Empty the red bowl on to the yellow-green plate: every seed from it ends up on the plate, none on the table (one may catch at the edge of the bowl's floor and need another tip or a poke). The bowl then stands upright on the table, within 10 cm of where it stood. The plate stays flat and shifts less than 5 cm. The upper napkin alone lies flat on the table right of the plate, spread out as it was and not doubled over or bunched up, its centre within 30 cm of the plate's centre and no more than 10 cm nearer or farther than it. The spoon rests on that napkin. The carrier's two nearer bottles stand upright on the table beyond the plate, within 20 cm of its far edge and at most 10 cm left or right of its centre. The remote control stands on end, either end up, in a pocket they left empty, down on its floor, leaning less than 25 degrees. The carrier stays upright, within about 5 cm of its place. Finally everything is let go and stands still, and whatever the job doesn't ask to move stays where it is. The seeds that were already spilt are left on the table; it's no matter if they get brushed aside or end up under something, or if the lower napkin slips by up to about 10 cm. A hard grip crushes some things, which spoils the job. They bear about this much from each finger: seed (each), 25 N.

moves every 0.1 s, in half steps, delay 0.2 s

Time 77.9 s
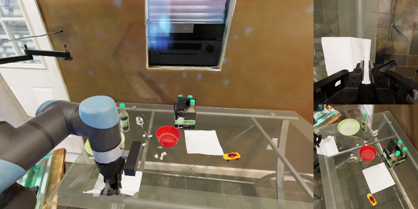C530 R467612323500600500489500401009

R449522509
R472512504
R486506503
R494504501
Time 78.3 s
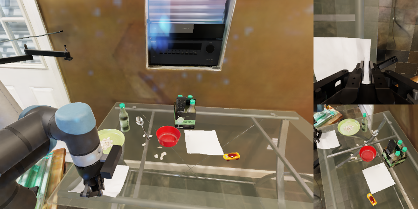C530 R455617325500600500489500401009

R496502501
hold
R499512496
R499524494
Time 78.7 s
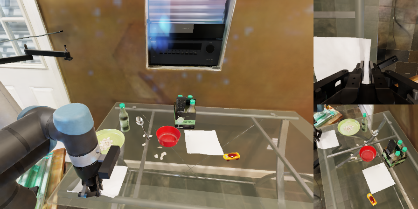C530 R453617325500600500489500401009

R500534490
R500532492
R500536490
R498538490
